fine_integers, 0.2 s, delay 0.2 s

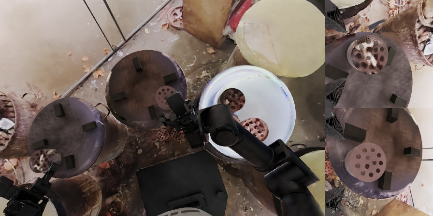R 429 -104 84, 55 12 -82, 20 -98 0, 92. L 322 510 91, 48 29 -83, 53 -85 0, 91. Camera 275 -87 857, 21 4 -98, -28 -95 -10
42881,-10402,8430,-29241,-3005,-9071,9182,32177,51012,9112,-27506,-7896,-8419,9139

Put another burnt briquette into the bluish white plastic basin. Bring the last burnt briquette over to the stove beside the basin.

45907,-9745,4162,-29287,-2978,-8992,9136,34857,52828,4964,-27493,-7857,-8385,9141
